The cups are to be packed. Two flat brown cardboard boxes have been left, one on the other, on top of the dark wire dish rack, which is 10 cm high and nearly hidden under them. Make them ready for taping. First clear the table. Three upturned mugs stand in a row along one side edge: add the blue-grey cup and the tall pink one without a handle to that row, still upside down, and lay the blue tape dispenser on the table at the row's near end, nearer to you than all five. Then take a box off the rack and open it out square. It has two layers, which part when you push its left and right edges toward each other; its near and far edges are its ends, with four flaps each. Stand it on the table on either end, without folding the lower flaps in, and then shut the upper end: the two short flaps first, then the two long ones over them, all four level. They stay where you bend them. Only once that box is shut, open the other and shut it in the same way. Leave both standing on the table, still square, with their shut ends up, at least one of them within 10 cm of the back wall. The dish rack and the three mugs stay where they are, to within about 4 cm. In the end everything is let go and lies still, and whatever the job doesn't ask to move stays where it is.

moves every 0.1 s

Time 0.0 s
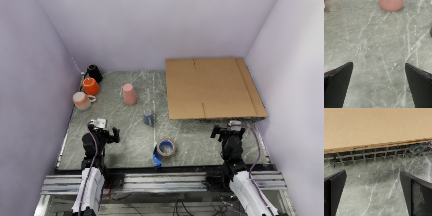C556 R582711364515514598599493486092 L430719364513528595599501486091

L506498504493495499500
L511496508486490498500
L524491513480488497500
L527481518480484497500
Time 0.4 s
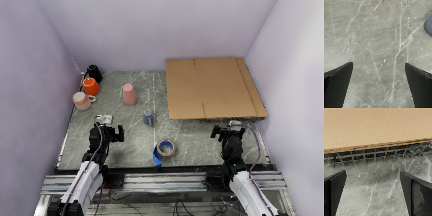C556 R582711364515514598599493486092 L438721366514543589599498486091

L513481516488483498500
L513483514490484499500
L516485511490486499500
L528481514489490499500
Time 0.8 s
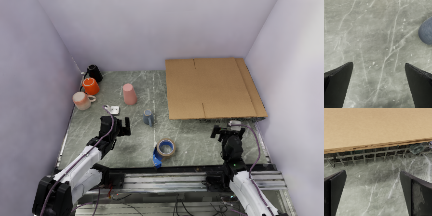C556 R582711364515514598599493486092 L445718369506556582600496495091

L538479517490492499500
L536483515489491500500
L536483514490490500500
L524486511493491500500
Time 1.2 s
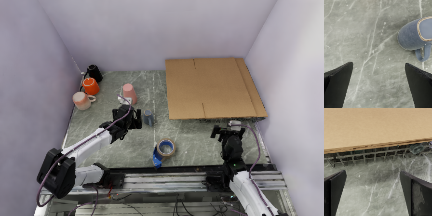C556 R582711364515514598599493486092 L459715375504567574600497497091

L524488510493490500500
L525489510493490501500
L532487513492490501500
L529488512494492501500
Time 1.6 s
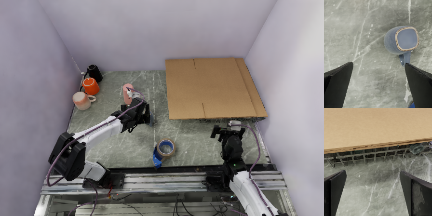C556 R582711364515514598599493486092 L469713379500573568600497503091

L521491508495491502500
L515493504495491502500
L514493504495492502500
L513493504496493502500
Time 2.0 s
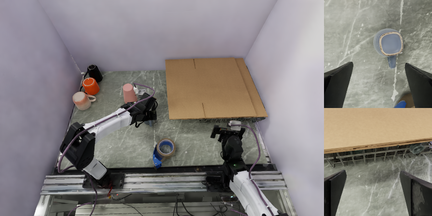C556 R582711364515514598599493486092 L475713380497577564600498507091

L510493503497493502500
L508493503498494502500
L507493503499495502500
L507493503499495502500
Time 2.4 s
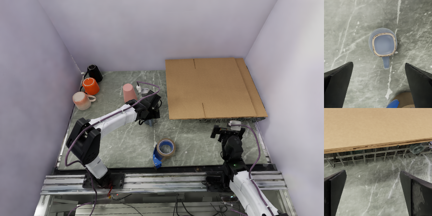C556 R582711364515514598599493486092 L478713381494580560599499511091

L507492504499496502500
L507492504500496502500
L504492503501497502500
L501493501501497502500
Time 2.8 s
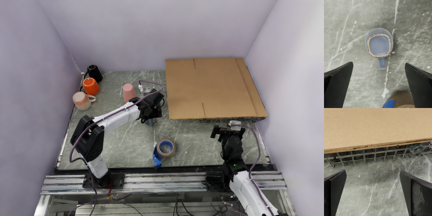C556 R582711364515514598599493486092 L480713382492581558599500513091

L500492501502497502500
L500492502502497501500
L501492503502498501500
L501492503503498501500
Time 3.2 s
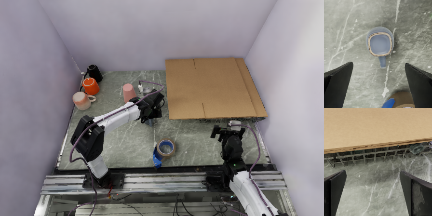C556 R582711364515514598599493486092 L480713382491581558599501514091

L501492503502498501500
L500495502
L499498501
hold
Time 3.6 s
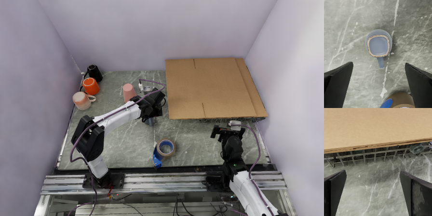C556 R582711364515514598599493486092 L481711382490580559599501515091

L499502499
L499501500
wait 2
L502512509502501499500
L505522517503502498500
L505525519503502497500
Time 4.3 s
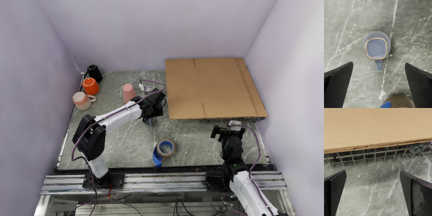C556 R582711364515514598599493486092 L482713384491579560599500515091

L502530517502502498500
L499527514
L499523512
L500521509500503499500
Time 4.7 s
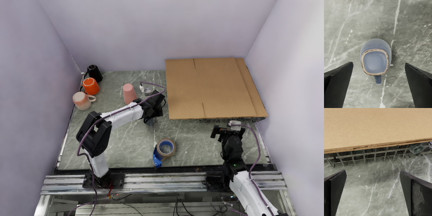C556 R582711364515514598599493486092 L481720388490579561599500517091

L500518507500503499500
L500515505499503499500
L498514502498503500500
L497514500498503500500
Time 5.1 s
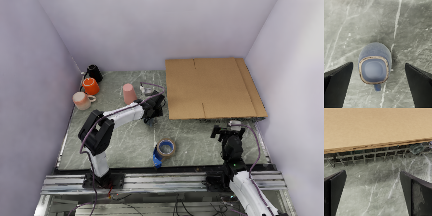C556 R582711364515514598599493486092 L481723390489578561599500517091

L496516499497503500500
L496517498497502500500
L496516498497502500500
L497513498497503500500
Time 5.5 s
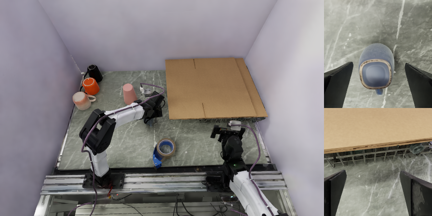C556 R582711364515514598599493486092 L480725390489579560599501517091

L498510498498503500500
L499508498498503499500
L499508498498503499500
L499508498498503500500
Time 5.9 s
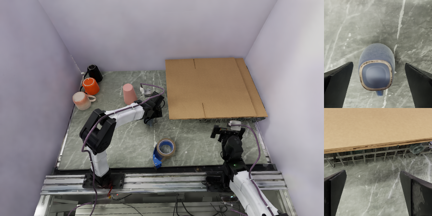C556 R582711364515514598599493486092 L480726390489579560599501516091

L499507498
L500504499499502500460
L500502500500501499460
L500501500500500499460
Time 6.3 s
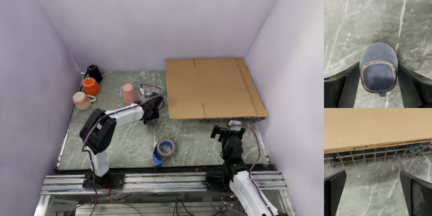C556 R582711364515514598599493486092 L480727389490580559599502514062

L500500500500500499460
L500500500500499499460
L500500500500499499460
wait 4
L497483496498500501490
L494466492496500502490
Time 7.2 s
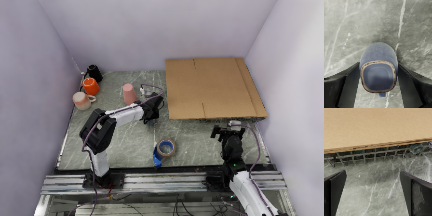C556 R582711364515515598599493486092 L480727389490581558599502514062

L482460497496497502490
L471454503497494501490
L471453510502493499490
L467456515504492499490
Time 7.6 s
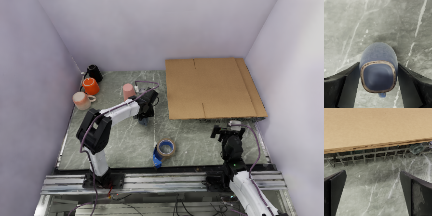C556 R582711364515515598599493486092 L471724389485585551598506520062

L466462516505492499490
L462467517504492499490
L473470514504495500490
L470471513504495500490
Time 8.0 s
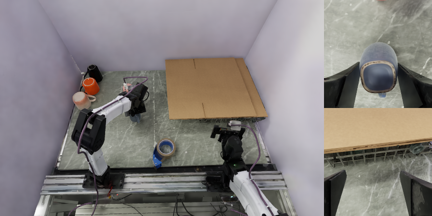C556 R582711364515515598599493486092 L459723392480586547595505531062

L469472511504495501490
L463472512504494501490
L469473510504495501490
L465474509504495502490
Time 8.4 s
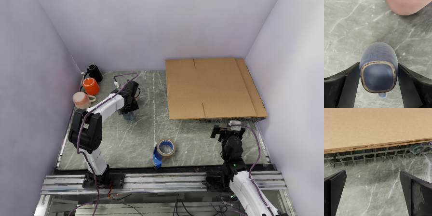C556 R582711364515515598599493486092 L448722395476586545592505539062

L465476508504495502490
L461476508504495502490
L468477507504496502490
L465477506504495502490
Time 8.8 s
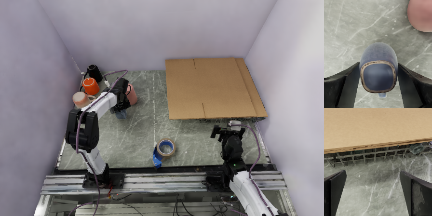C556 R582711364515515598599493486092 L436721396472586542588506547062

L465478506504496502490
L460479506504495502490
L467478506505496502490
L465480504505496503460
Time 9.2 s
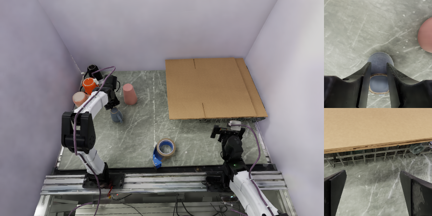C556 R582711364515515598599493486092 L424717400469584545583502555024

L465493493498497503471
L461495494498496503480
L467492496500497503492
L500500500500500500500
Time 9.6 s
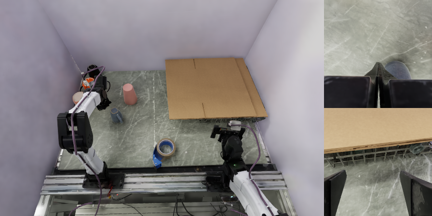C556 R582711364515515598599493486092 L413719397465585540579504561000

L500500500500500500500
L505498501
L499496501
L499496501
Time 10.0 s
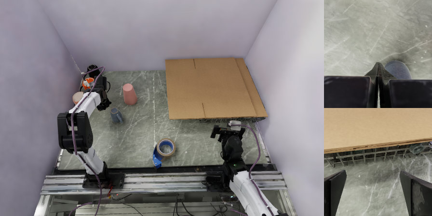C556 R582711364515515598599493486092 L414719397466585541580503560000

L500496501
L501496501
L501496501
L500496501
L500496501
L506486495501498502523
L514475490502497502523
L523469486504497503540
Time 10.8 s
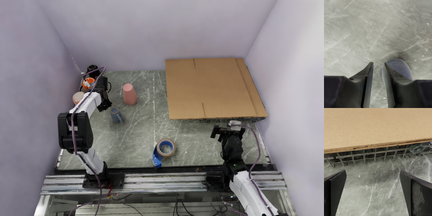C556 R582711364515515598599493486092 L416719396466585539579504561025

L530464486507497503525
L531467487508497503540
L527476486507497503527
L521486485504497503517
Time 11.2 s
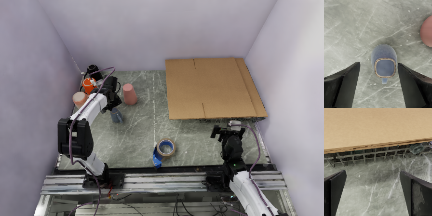C556 R582711364515515598599493486092 L427711393465582545580501560068

L511492487502496503500
L507496486501496503523
L505498486501496503523
L506498485501497503517
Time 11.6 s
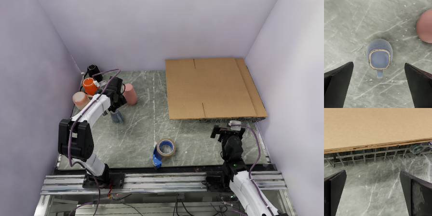C556 R582711364515515598599493486092 L431711392464581546579501561091

L507497486501498503500
L506496488501498502500
L504496489501498502500
L504497488501498503500
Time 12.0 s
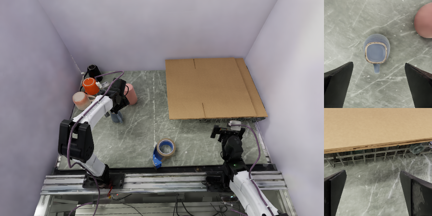C556 R582711364515515598599493486092 L434711390464581546579500561091

L504497488501498503500
L502496489501498503500
L499496491501498503500
L496496492501498503500
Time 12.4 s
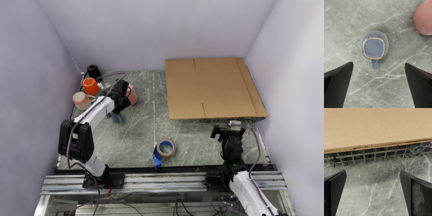C556 R582711364515515598599493486092 L436712389464581546579500561091

L495496492500498503500
L496495492
L496495493
L497496494
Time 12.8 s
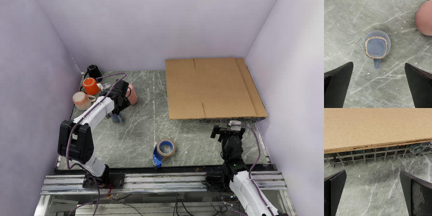C556 R582711364515515598599493486092 L435711388462580546578501562091

L498497496
L498500497
L499502498
hold
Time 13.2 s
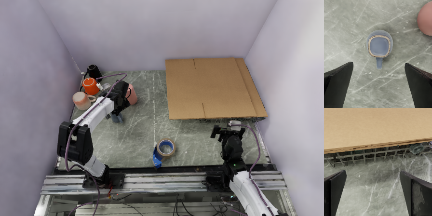C556 R582711364515515598599493486092 L435710387460580546578503563091

hold
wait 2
L498511511503501499500
L496521518505501498500
L496524521505502498500
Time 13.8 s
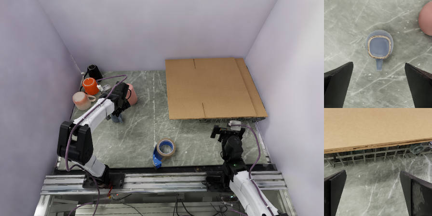C556 R582711364515515598599493486092 L434714387461579547578502563091

L495524522504502499500
L496523521502502499500
L496525517
L496524514
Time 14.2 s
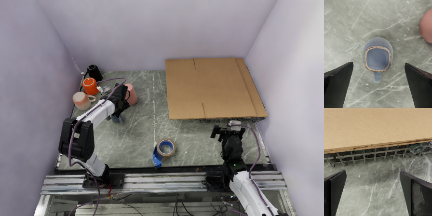C556 R582711364515515598599493486092 L432719391460578548577500564091

L497521512499503499500
L499516511500503498500
L500515509499503498500
L499516506498503498500
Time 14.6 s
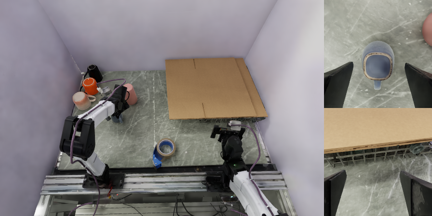C556 R582711364515515598599493486092 L431722392460577549577500564091

L498517504497502499500
L498519503496502499500
L499517503496502499500
L499514504497502499500
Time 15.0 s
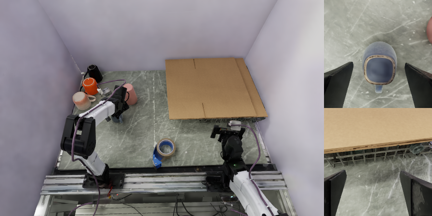C556 R582711364515515598599493486092 L431724392459578547577502564091

L500511504498503499500
L500510504498503498500
L500510504498503499500
L500509504498502498500
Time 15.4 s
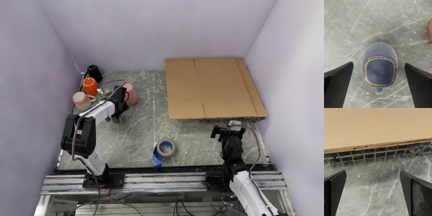C556 R582711364515515598599493486092 L430725392459579547577502564091

L501508503498502499500
L502505502499502499460
L502502502500501499460
L501500502501501499460
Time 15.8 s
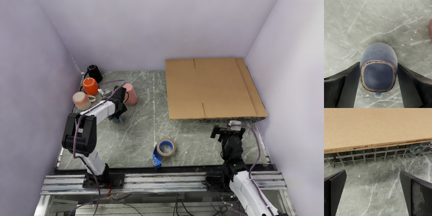C556 R582711364515515598599493486092 L430727393461580546578502562063

L500499501500500500460
L500499501500500500460
L500499500500500500460
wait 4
L499483496498500500490
L499466492496500501490
